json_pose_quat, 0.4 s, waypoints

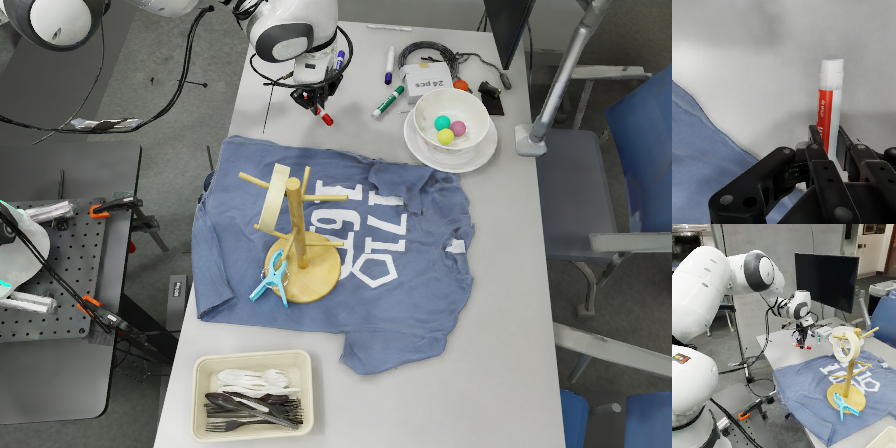R 618 360 59, 0 1 -100, 85 53 0, 17. Camera 597 -419 997, 4 44 -90, 100 -7 1
{"arm": {"position": [0.618, 0.360, 0.059], "rotation": [0.005, -0.487, -0.874, -0.005], "gripper": 0.017}}

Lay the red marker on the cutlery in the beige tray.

{"arm": {"position": [0.548, 0.312, 0.088], "rotation": [0.000, -0.448, -0.894, 0.004], "gripper": 0.000}}
